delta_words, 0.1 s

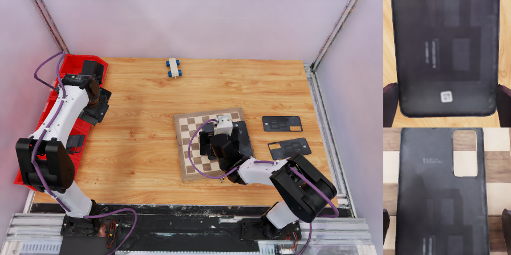R 104 941 474, -13 47 87, 99 1 14, 92. L -327 835 534, -35 88 32, 36 -18 91, 76. Camera 992, 1 87 49, 100 -1 0

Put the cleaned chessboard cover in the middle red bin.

R up 1 tipaway 0 open 1 L left 27 up 7 away 9 tipnear 1 ccw 4 tipright 2 close 14
